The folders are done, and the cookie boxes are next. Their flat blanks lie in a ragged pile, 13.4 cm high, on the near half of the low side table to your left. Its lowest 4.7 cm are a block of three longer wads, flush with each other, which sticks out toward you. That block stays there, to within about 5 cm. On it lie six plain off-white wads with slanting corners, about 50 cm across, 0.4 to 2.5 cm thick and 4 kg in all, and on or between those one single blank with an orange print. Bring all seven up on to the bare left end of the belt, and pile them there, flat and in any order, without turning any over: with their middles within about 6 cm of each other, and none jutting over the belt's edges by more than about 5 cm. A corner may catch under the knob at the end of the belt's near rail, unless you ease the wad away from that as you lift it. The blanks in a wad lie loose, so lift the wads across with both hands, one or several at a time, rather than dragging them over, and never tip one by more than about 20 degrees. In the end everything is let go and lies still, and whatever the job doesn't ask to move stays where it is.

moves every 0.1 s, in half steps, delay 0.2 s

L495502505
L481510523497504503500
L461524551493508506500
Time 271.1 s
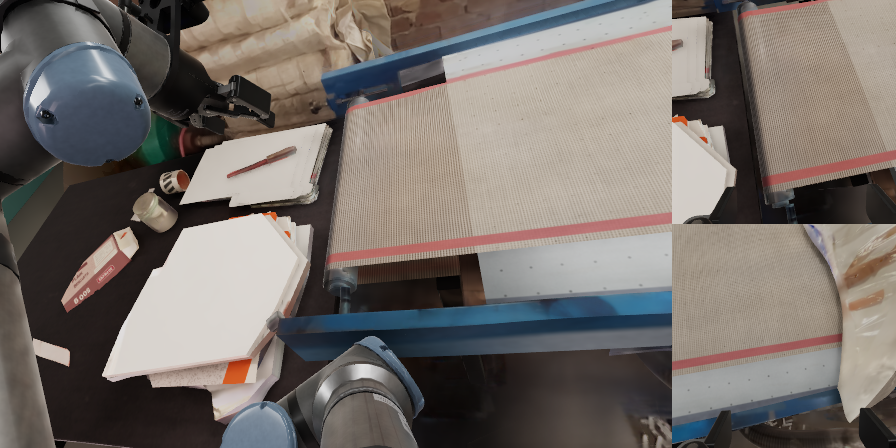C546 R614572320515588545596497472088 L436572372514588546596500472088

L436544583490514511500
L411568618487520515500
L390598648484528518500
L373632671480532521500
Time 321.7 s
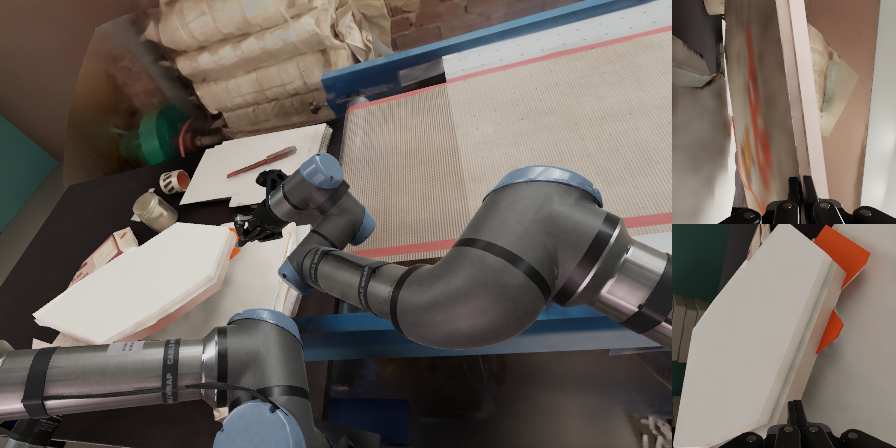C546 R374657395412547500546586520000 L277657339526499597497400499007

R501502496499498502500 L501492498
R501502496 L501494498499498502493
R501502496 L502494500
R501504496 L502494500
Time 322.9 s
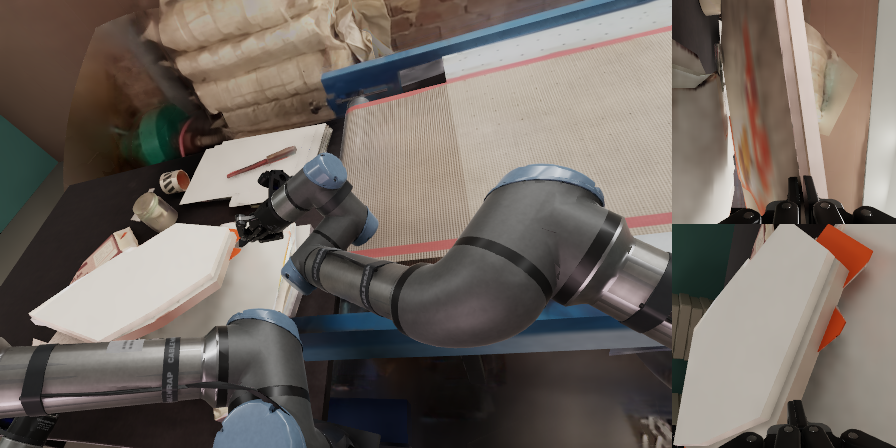C546 R375657394411546499545587519000 L278655338526499597499400500007

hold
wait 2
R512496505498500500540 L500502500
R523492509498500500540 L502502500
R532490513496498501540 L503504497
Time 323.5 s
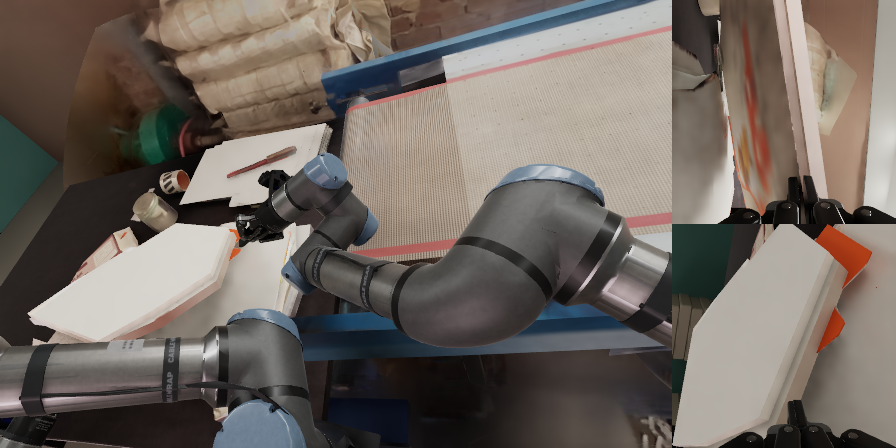C546 R375657394411546499545588519000 L278654338526499597499400500007

R536484514496498501540 L505504497
R541482515496496499540 L511506495498498499493
R543486516496496499540 L519510491496498499493
R543486516494496499540 L522510489494496499493
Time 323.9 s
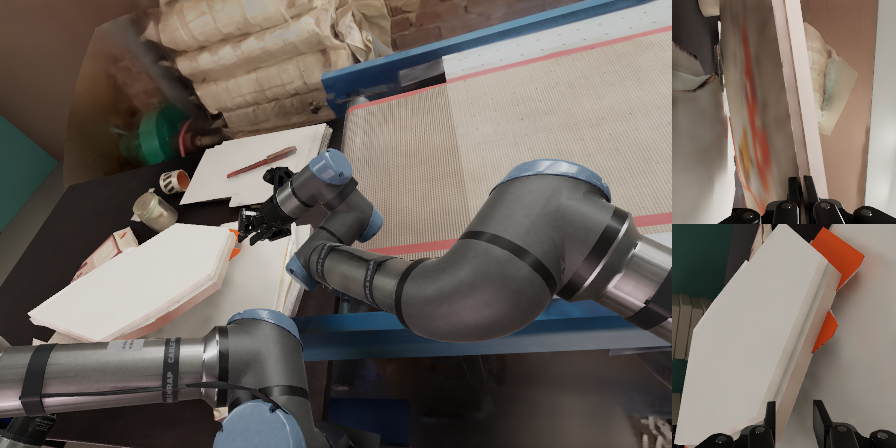C546 R378656395411545498544588518035 L278654338526500597500400500007

R538488513496496499540 L522510490494496499493
R534490512494498499536 L528512487494494499493
R532490513496498499522 L534512486494494499493
R531492511496498499509 L539514484492492500493
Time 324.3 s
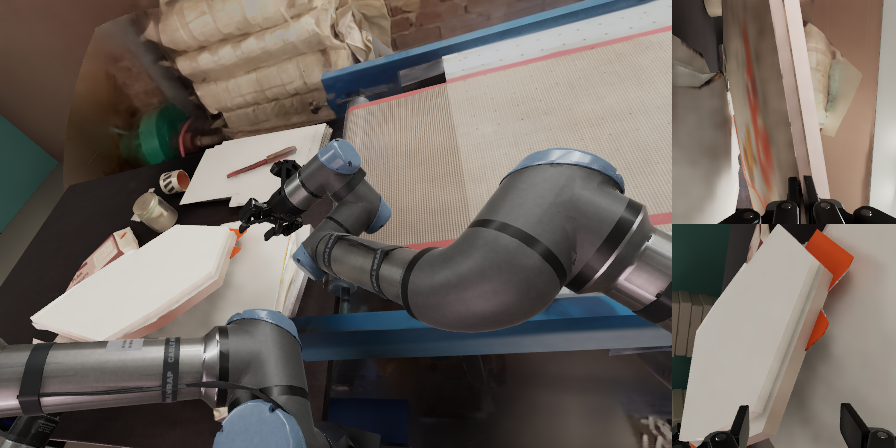C546 R383655397411546496545588517072 L280655337524502597500400502007

R531492511496496499507 L541514484492492500493
R527492510496496499500 L543514483492490500493
R525494508496496499500 L545514483492490500493
R520494507 L546514485492490500493
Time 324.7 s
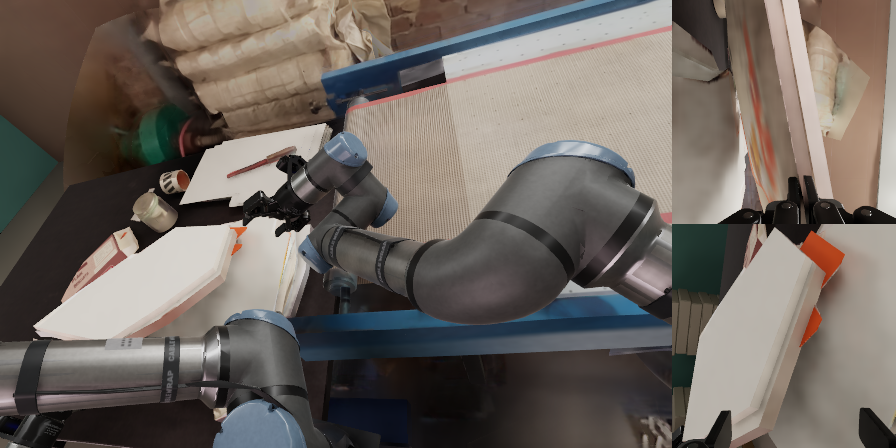C546 R387655399411546494545588515087 L284657335522505598501400505007

R518494506496498499500 L548514484492490500493
R516494506 L548514484492490500493
R513494503 L538512489494492499493
R511496503496498501500 L538510489495492497494
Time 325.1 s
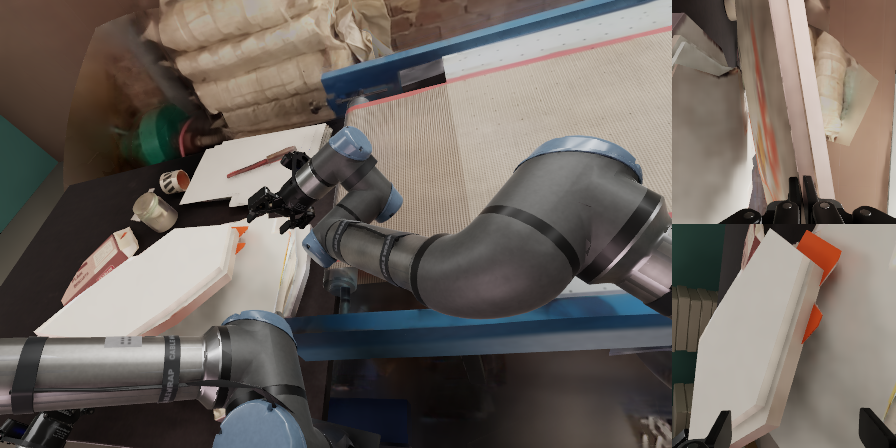C546 R389655400412547493545588514087 L289658334518508598501400508006

R509496502 L539510491495492497494
R509496502496498501500 L543510490493490498494
R509498502 L545510489493490498494
R509500504496498499500 L547510489491490498495
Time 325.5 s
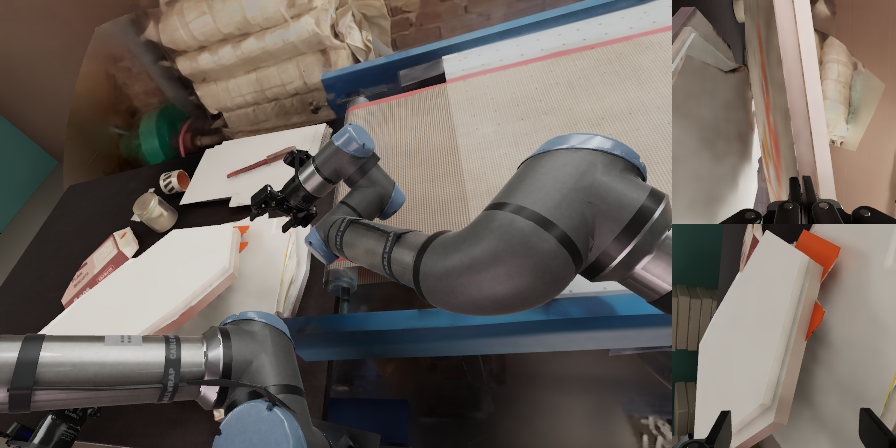C546 R391654400412546491545588513087 L293659332514511598500401511006

R509502502 L547510489493490498495
R509504502496498499500 L547510491493490498495
R509506502 L547510491493490498495
R509508502496496499500 L550508492493490498495
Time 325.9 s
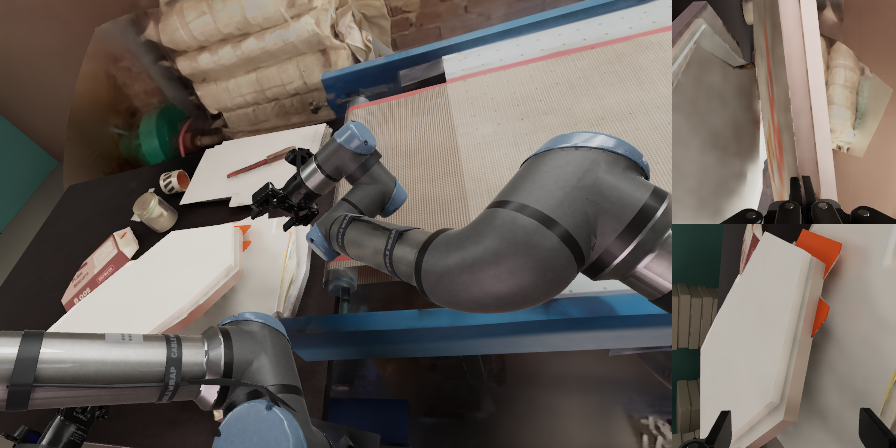C546 R392654401412546490545588512087 L299660331510514598500401514005

R509510502 L550508492493490498496
R509510502 L551508492493490498496
R507510502496498499500 L552508494493490498496
R507508502 L540506494493492498496
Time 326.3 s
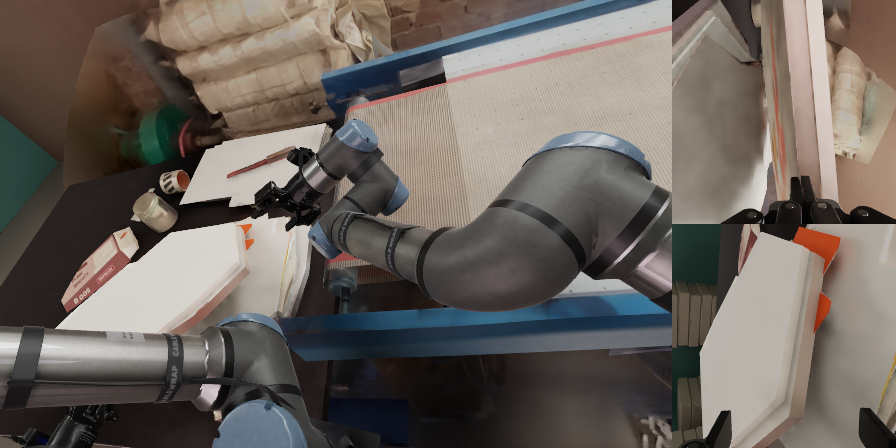C546 R393655401412546489545588511087 L304661330506517598499401517004

R505508503 L540506496493492498497
R504510501496498499500 L541504498493490498497
R506512501 L545504497493490498497
R506512501 L549504498493490498497
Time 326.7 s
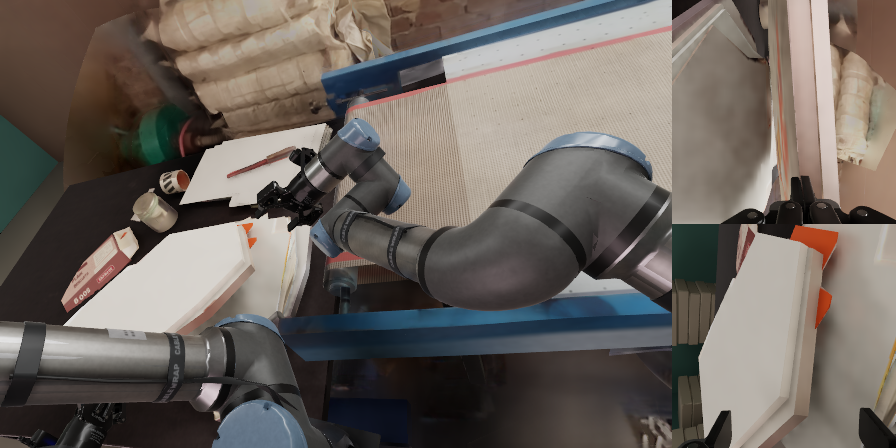C546 R394656402412547488546588510087 L309662329503520598498402520003

R507514502496498499500 L551504498493488498497
R507514502 L549504498495490497497
R505514503 L549502498495490497497
R504516501496496499500 L549502500495490497497
